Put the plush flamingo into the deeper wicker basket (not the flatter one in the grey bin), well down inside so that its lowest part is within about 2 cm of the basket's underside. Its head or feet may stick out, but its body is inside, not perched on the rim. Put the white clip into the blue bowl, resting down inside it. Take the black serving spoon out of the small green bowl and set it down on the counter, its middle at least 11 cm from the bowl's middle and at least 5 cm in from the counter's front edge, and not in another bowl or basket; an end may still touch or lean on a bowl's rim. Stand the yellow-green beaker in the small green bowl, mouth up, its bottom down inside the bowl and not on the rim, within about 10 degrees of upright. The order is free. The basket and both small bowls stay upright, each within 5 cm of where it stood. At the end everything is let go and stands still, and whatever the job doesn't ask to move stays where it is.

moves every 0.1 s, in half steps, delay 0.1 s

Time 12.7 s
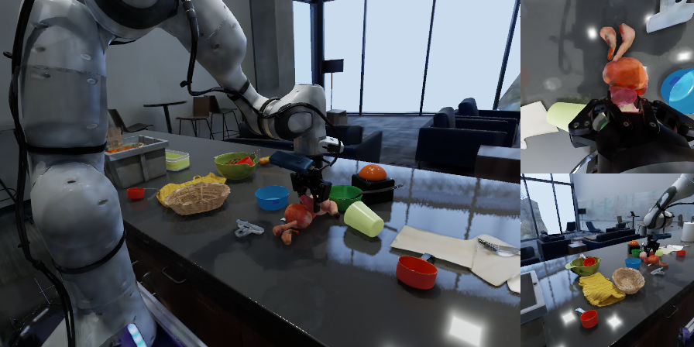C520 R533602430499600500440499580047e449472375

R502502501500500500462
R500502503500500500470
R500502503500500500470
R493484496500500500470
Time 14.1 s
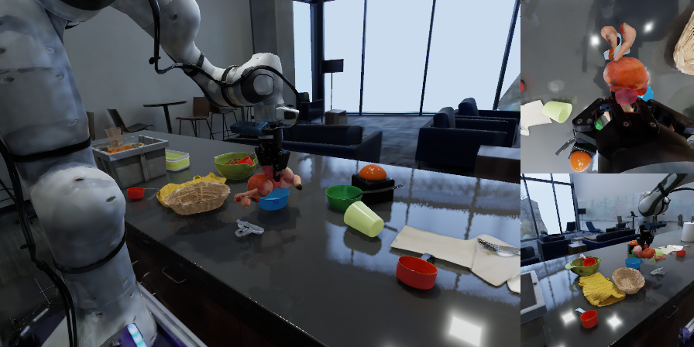C520 R503581443499600492439506579030e431466367

R341468531471510488490
R345470532471510488490
R349472537470510486490
R353472544470508486490
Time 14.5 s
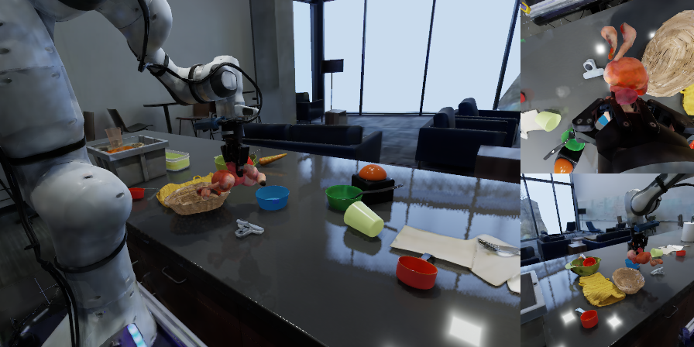C520 R475579452500598480441516579030e425465368

R358476551470508486490
R373482552473508485490
R385488553475508487490
R421490541478508486490
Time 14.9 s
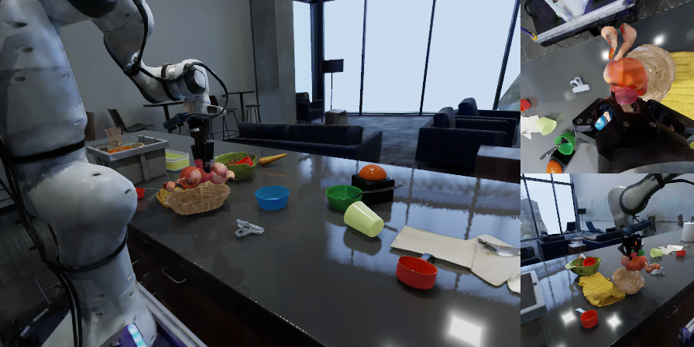C520 R449578460503595470442526577030e423466372

R450490531481508489490
R486488517486508488490
R509486508489508488490
R520482501492506488490
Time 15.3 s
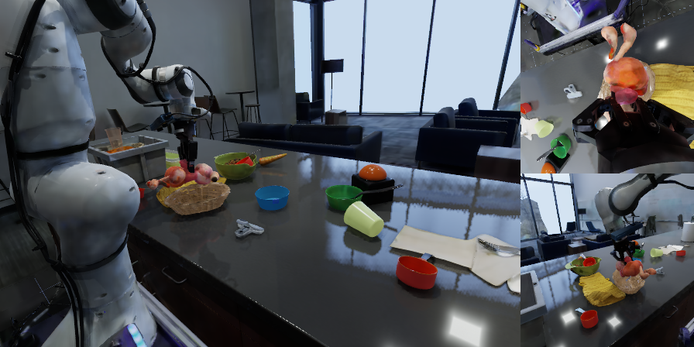C520 R437579465503593464443531576030e425468379

R521480497492504488490
R521480494493504489490
R519480493495504488490
R515484494495504491490
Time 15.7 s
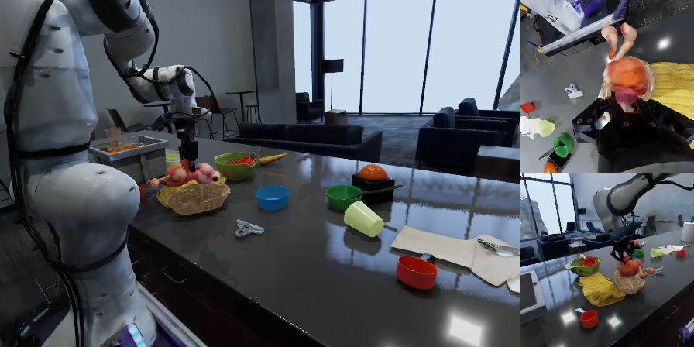C520 R438578466504592462444533576030e426469381

R510490498497502495490
R504496498
hold
hold
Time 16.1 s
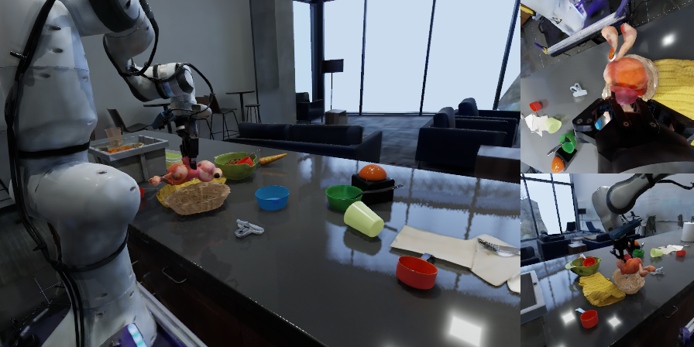C520 R440576465506592461446536576030e426469381

hold
hold
hold
hold
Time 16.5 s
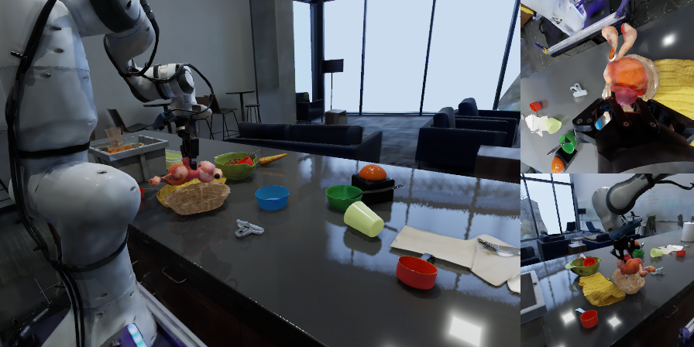C520 R440577465506592460446537576030e426469381

hold
R502520504
R502542507
R502566507501500498490
R501584508
R500586506
R499578504
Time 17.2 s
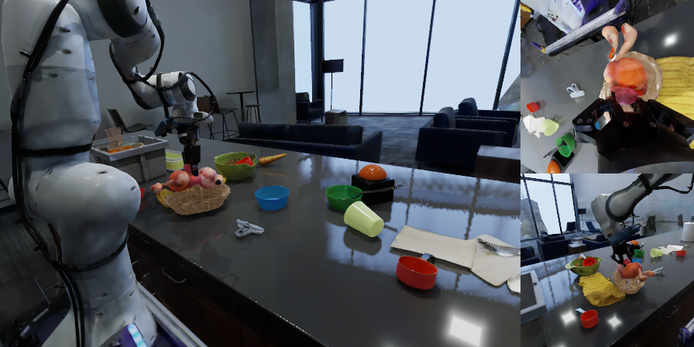C520 R440582466507591459446538575030e427470384

R500560503
R500548503
R500530500
R500518497
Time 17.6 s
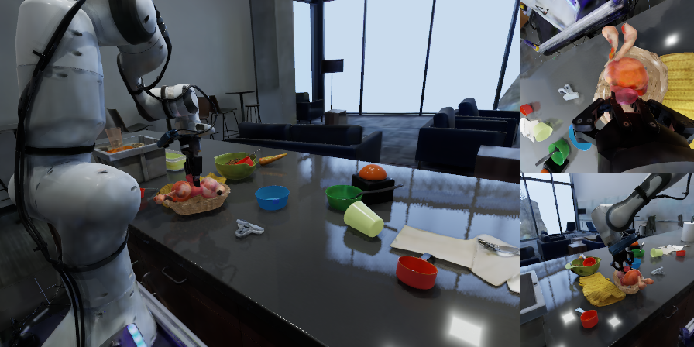C520 R440593466506591458446538575030e429472389

R498510496
R500508494507498498490
R498508496507498498490
R500506494
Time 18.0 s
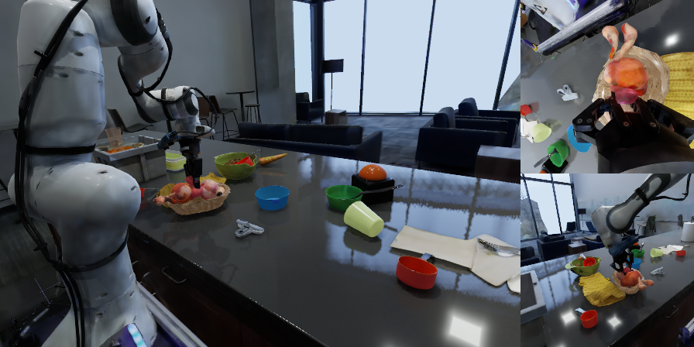C520 R440594466506591458446538575030e430473389

R501504496
R501504496
R501504496
R501502496
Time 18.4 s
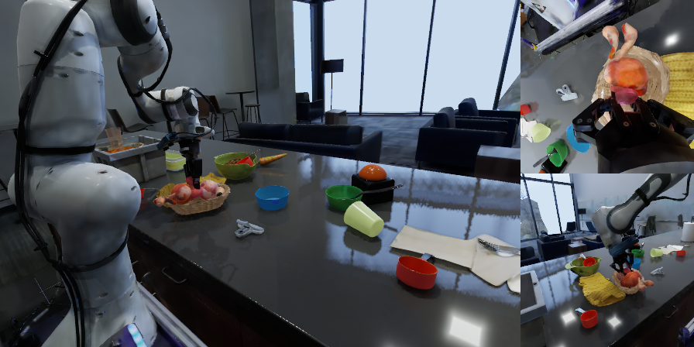C520 R440595466507591459446538575030e429473389

R501500496
R501500496
hold
hold
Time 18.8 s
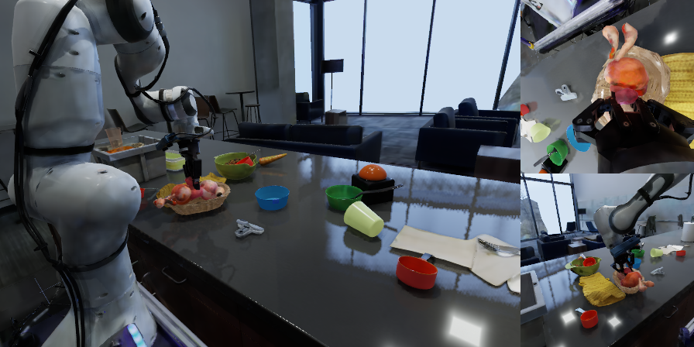C520 R440595465508592461446537576029e429472388

hold
hold
hold
hold
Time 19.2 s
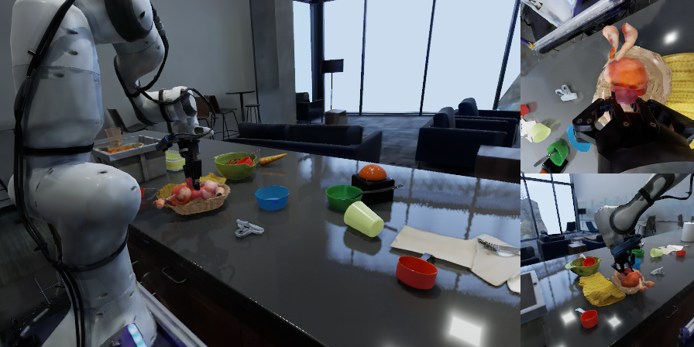C520 R440595465508592461446537576029e429471387

hold
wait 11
R500502500497502500540
R500500500497502500540
R498500499497500500540
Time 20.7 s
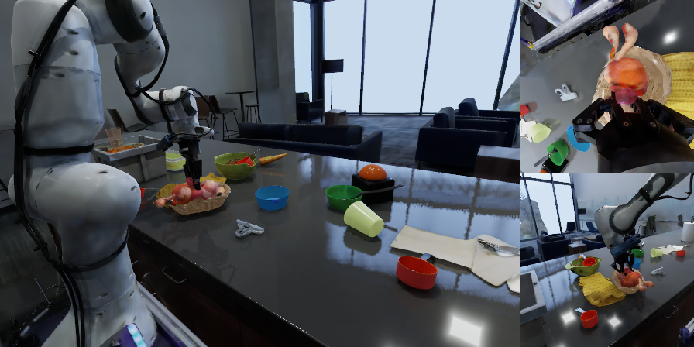C520 R440595465508592461446536576033e429472387

R498498499497500500535
R497476503497500500527
R495456512497500500518
R492420528500500500510
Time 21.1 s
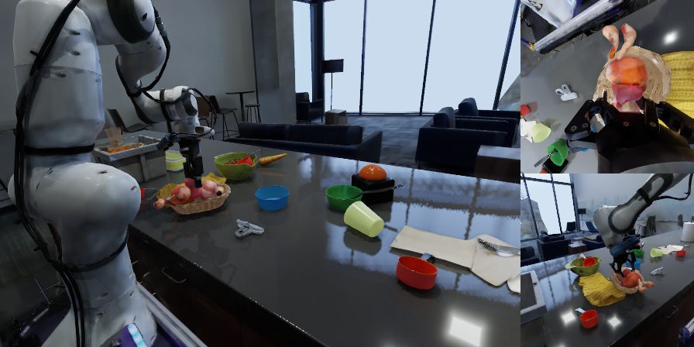C520 R440594466507592460447537576066e429472388

R489394538
R489374538
R490364534503498503500
R520396483509490508489
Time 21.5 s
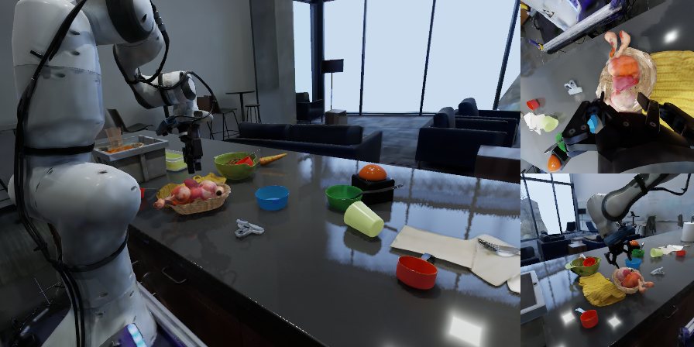C520 R440580471509591460448538576072e428471387

R550430435517482511489
R579470384522478514491
R598496352528476516500
R599520338534474515500
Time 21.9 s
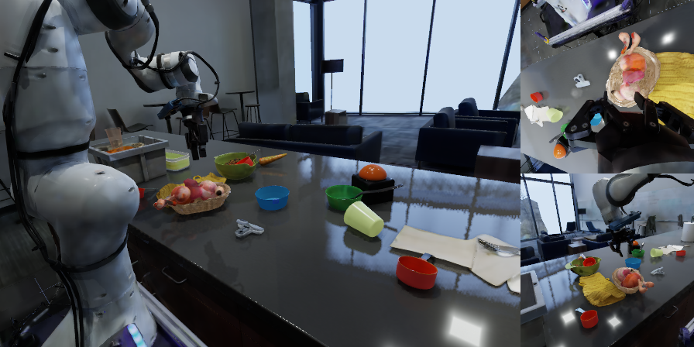C520 R449569466508593465441533574061e425468377

R596534333537472515500
R588550339537472512500
R583562345538472511500
R577576356538474511500
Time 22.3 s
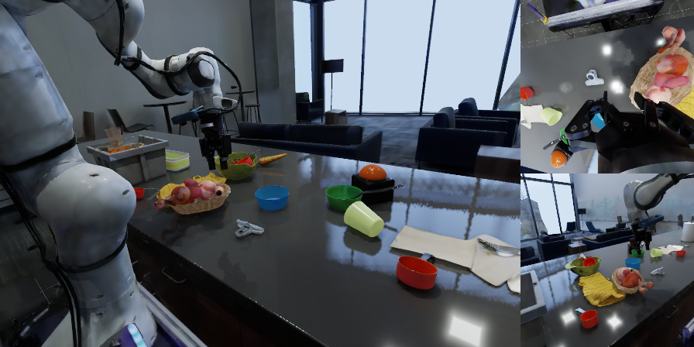C520 R467574444505597478431519570061e418464358

R573586366538474511500
R558594390534478510500
R545600412529480506500
R521588450523486504500
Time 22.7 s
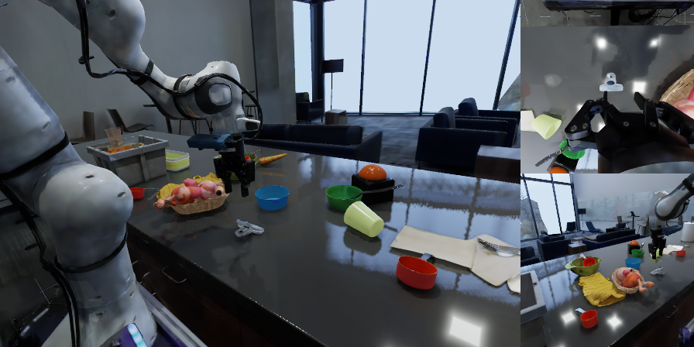C520 R481587424501600491424506564061e415464348

R504574477517490501500
R497546497513492500500
R495524506510494501500
R496508507510496501500
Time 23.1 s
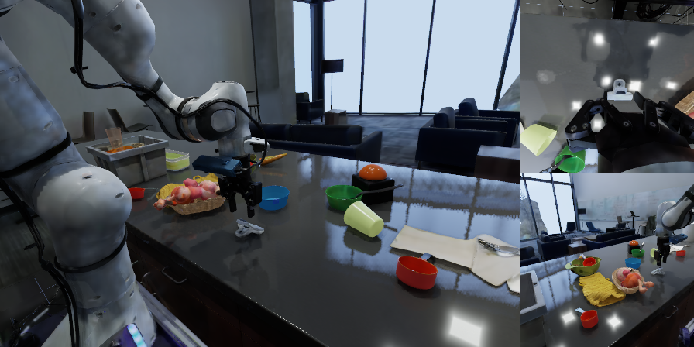C520 R483597418500600496421503562061e417464348

R498502509510496501500
R498500509510496501500
R498500509510496501500
R497500503508498499500
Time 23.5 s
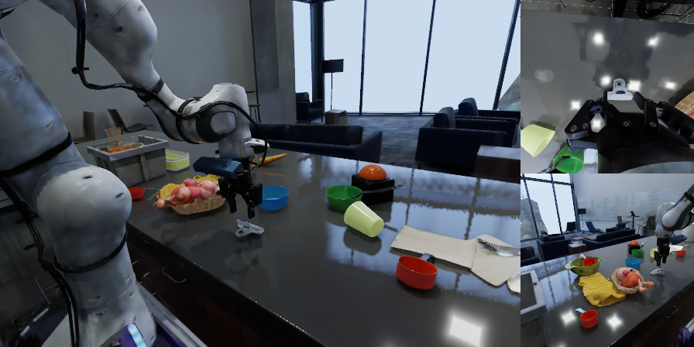C520 R483598419500600497421501561061e418464349

R494502500
R496500499
R494496500
R494494500
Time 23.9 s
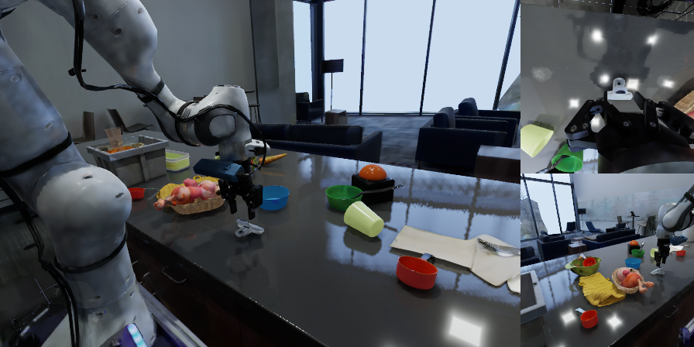C520 R483598419500600500420500560061e418464349

R496494502
R497496500
hold
hold
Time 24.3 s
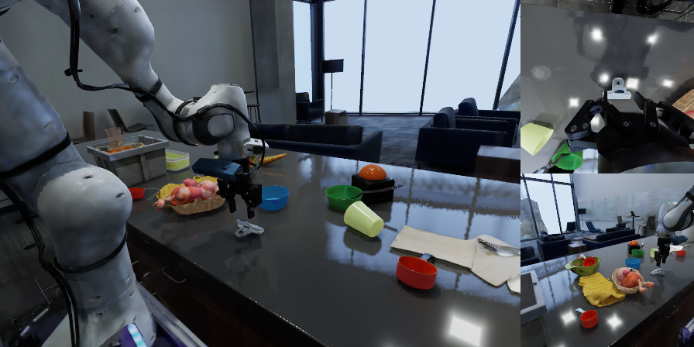C520 R483598419500600501420500560061e417464348

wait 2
R500522503
R500542506496502502500
R500560506
R503572505
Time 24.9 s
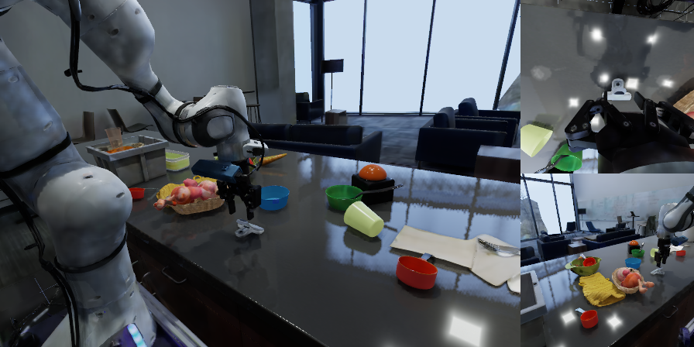C520 R482599419500600501420500560061e418464349

R505568507
R505560507
R505542507
R505526507
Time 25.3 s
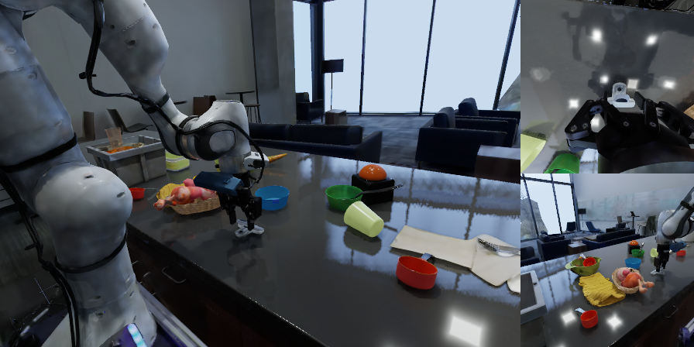C520 R482608419500600500420500560061e423464355

R503514505
R503508505
R503508505
R503508505
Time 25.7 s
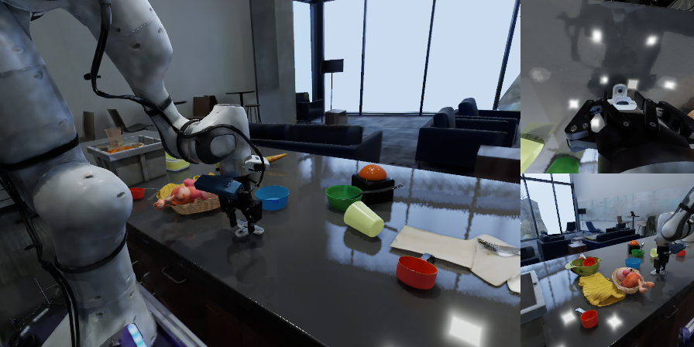C520 R482609419500600499420500560061e425464357

R502508504
R502508504
R502508504500500500460
R502508504500500500460
R502506504500500500460
R503504503500500500460
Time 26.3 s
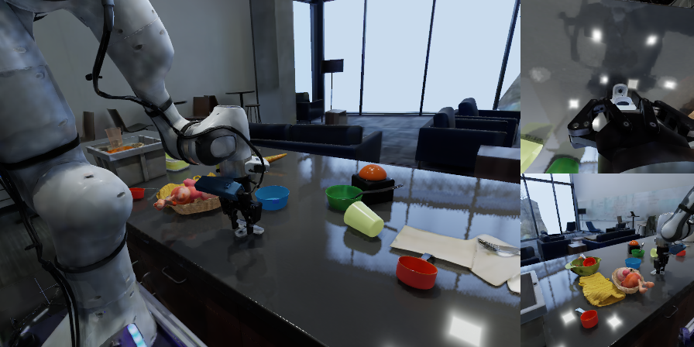C520 R482610419500600499420500560050e425464358

R503500503500500500460
R503498503500500500468
R502498501500500500468
R500498500500500500468
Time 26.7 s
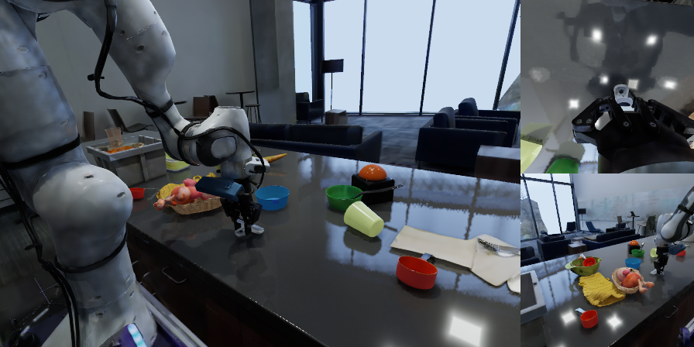C520 R482610419500600500420500561032e425464358

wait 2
R500478500
R500456500
R505418512497500503490
R511384525493500505490
R531384565488500508490
R549400601483500511490
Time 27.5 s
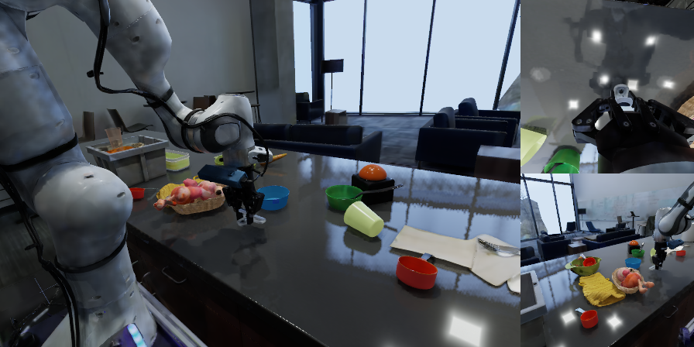C520 R485601423498600499420500560032e424464356

R561440630476502516490
R572478647472502521490
R575514644471502522490
R576534637470502520490
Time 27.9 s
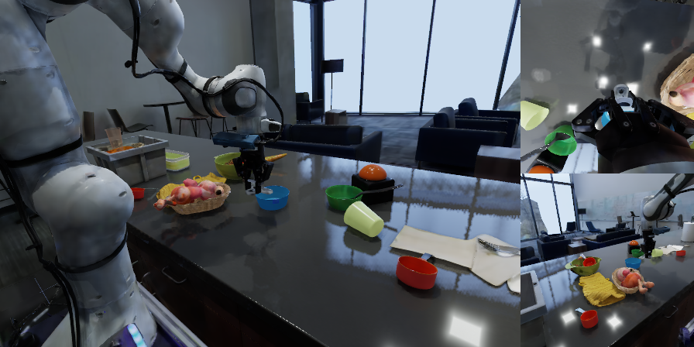C520 R491588438494600493420499560032e427464362

R565538606475504518490
R552530581478504513490
R532516545485504508490
R520502520491504505490
